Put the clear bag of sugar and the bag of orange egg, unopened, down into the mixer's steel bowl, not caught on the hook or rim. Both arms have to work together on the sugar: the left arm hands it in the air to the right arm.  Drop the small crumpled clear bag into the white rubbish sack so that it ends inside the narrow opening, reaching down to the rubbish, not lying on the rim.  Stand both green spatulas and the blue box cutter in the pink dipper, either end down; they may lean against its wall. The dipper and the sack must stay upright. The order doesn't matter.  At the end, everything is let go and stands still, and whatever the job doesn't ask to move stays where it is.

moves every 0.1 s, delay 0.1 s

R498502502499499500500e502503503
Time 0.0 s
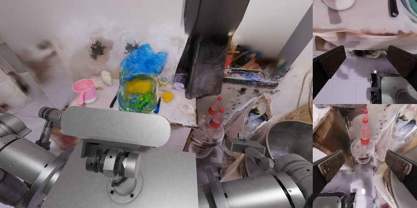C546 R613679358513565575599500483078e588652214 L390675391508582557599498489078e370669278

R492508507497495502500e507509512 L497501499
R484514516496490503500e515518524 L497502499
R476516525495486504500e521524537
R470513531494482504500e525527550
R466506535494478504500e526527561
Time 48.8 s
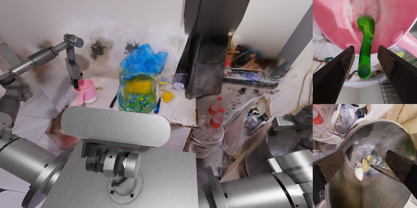C546 R669652352542587526591463480080e629660281 L363651440481596479562495422042e340591375

L500486500
L500492500
L500492500
L500488500
L500486500
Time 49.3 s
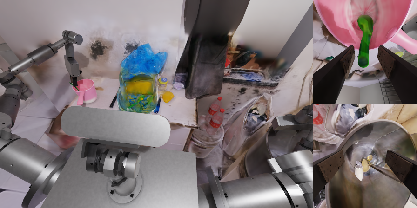C546 R669652352542587526591463480080e629660281 L363646440481596479562496422042e341589376

L500486500
L500486501
L500486501
L501492500
L500498500
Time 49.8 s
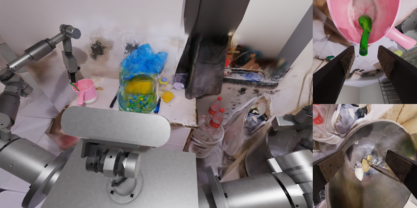C546 R669652352542587526591463480080e629660281 L363639440481596479562496422042e342586376

hold
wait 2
L502501501501500501500e500501500
L507504504505501505500e501504500
L514507507509502509500e502508501
L521509510513504511500e503511501
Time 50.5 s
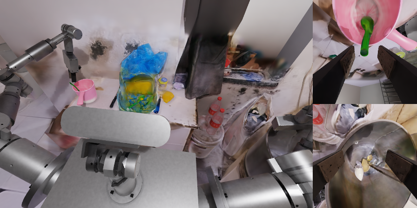C546 R669652352542587526591463480080e629660281 L365639442476596485561503421042e342587376

L530509511517505511500e504513501
L540508510521506509500e504515501
L549506507523508506500e504517500
L555502503524509503500e505518500
L557498498523509499500e504517500
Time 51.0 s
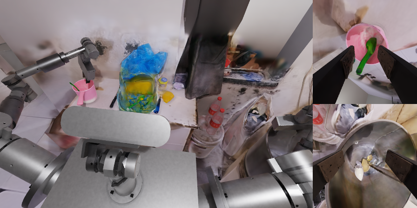C546 R669652352542587526591463480080e629660281 L386642447462589525550542425042e344594377

L557495492521510495500e503515499
L550493488517509493500e502513498
L538494488512506493500e502510499
L523496492507503496500e502506500
L508499497503501499500e501502500
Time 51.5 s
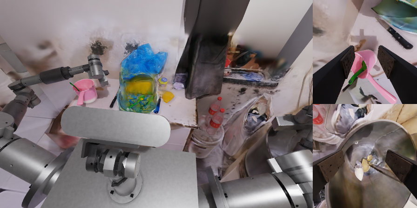C546 R669652352542587526591463480080e629660281 L411639442476579556545561435042e345601376

hold
hold
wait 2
L505505500500501498500e500505499
L520519499501502493500e502519496
L538537495502502486500e504537490
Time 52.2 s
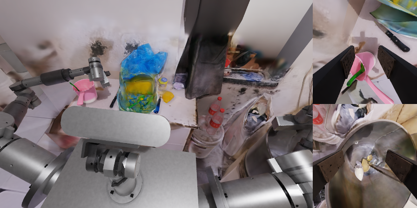C546 R669652352542587526591463480080e629660281 L415641442479578559547561436042e346605375

L551550489502503479500e505553482
L559554483502502474500e504564471
L560550477502500471500e506569461
L556542472501498469500e506568450
L547531472500495469500e506562443
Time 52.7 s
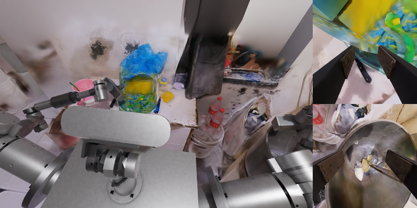C546 R669652352542587526591463480080e629660281 L445664434517576563568537437042e349633361

L535520475499494471500e507553441
L523511480499493475500e506541444
L513506486500493482500e506529455
L505503492500496490500e504516472
L501502497499499496500e501505489
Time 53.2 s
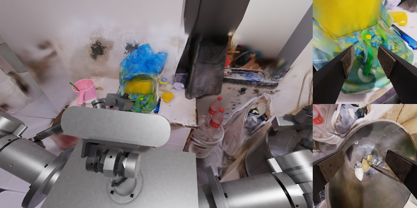C546 R669652352542587526591463480080e629660281 L460671424541562567584502446042e352656336

hold
hold
hold
hold
L501505502500499500511
L502511504501498500511
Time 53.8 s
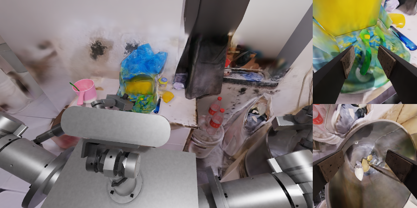C546 R669652352542587526591463480080e629660281 L460671424542561567584500446046e353658333

L502513504500498500500
L502513504499498500500
L502512505
L503512504
L502512503500499500500
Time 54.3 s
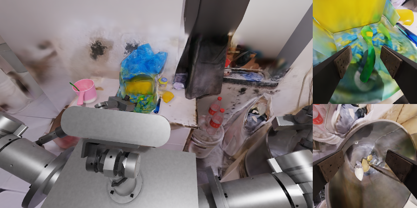C546 R669652352542587526591463480080e629660281 L461677427540561568586500449053e354659332

L501510502
L501507500
L500503500500500500463
L500501500500500500463
L500500500500500500482
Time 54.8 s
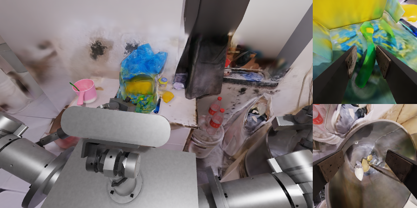C546 R669652352542587526591463480080e629660281 L461681427540561568586500450033e355660331

L500500500500500500483
L500500500500500500483
L500500500500500500483
L498496497
L497490494
L496489493499500501490
L496489494
L497489495
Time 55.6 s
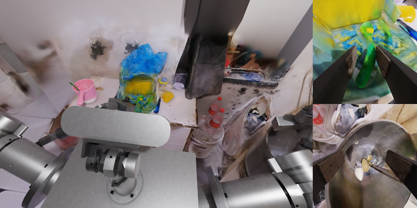C546 R669652352542587526591463480080e629660281 L460678425539562568586500450033e355660331

L497490493498500501490
L496490492496500503490
L495489493495500503490
L496489493495500502490
L496489492496501502490
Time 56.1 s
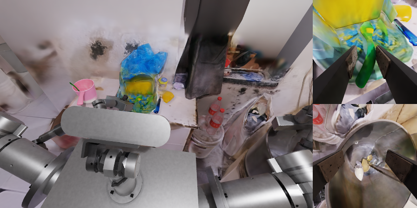C546 R669652352542587526591463480080e629660281 L458673421537568564587500450033e355658335

L496490493496501503490
L497489495495500503490
L498486496495500503490
L499488497497500502490
L500494499
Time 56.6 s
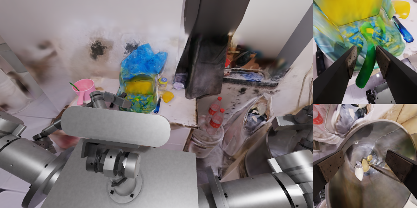C546 R669652352542587526591463480080e629660281 L456667417533575557586500450033e358656342

hold
hold
hold
L499499499500502503490e499496507
L493494497502507511490e494484521
L482486496505513521490e488468536
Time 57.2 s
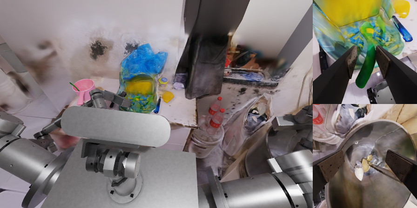C546 R669652352542587526591463480080e629660281 L455666417531577556585504447033e357652347

L468479496506516531490e484451547
L450472499507516539490e482436551
L432462504508515544490e480425547
L418452507507511546490e479418538
L410442506505505546490e480417527
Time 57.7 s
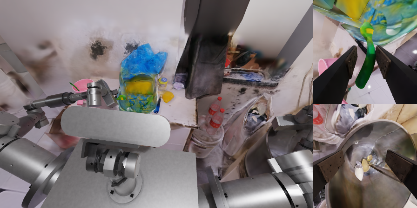C546 R669652352542587526591463480080e629660281 L428652415492579561544557431033e349623368

L412436502503501542490e482423515
L423438497502498535490e483435505
L440449495501496527490e487451499
L465469496500497516490e493472498
L487488498501498505490e497489499
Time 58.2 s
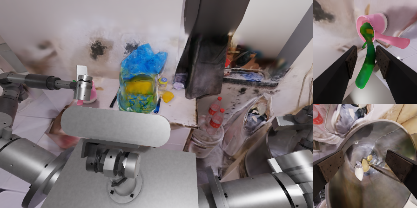C546 R669652352542587526591463480080e629660281 L388624415446556562499574432033e340590375

L498497500
hold
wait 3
L500501501e500500500
L499502506498498499490e500501500
L497503513495496499490e502503501
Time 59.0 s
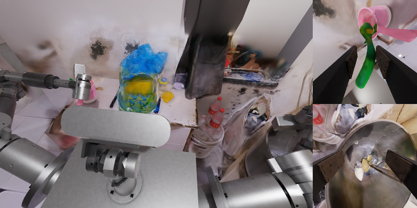C546 R669652352542587526591463480080e629660281 L386623415443555562498574432033e340587375

L496505518493494498490e503505502
L495507522492492497490e504505502
L493509525491492495490e504506502
L491510526489491493490e504508502
L490512526488490492490e506508503
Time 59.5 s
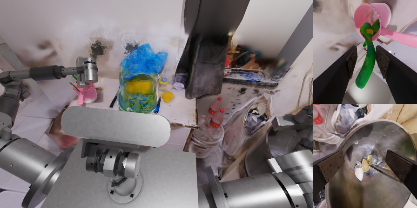C546 R669652352542587526591463480080e629660281 L383626426440566545512562423033e342590376

L489515526487490491490e507508503
L487518524486491489490e506509503
L488520521486491487490e506509503
L488521519486491487490e507509503
L490522516487492486490e507509503
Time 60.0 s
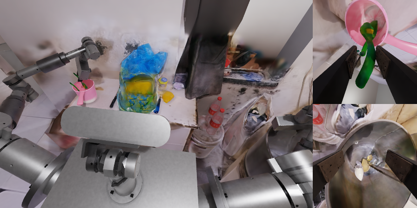C546 R669652352542587526591463480080e629660281 L377635439450585515536536414033e345594377

L492522512489493486490e505508502
L493521509490494487490e505508502
L494519506491495489490e505507501
L496517504493496490490e504505501
L497513503495497492490e502504500
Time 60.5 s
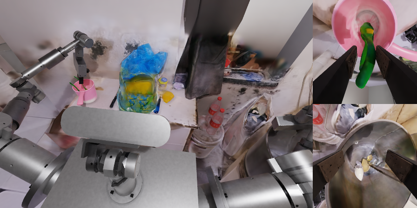C546 R669652352542587526591463480080e629660281 L373646445471595492551508414033e348598378

L498507502498498496490e501503500
L499502501e500501500
hold
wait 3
L500507500
L500513500
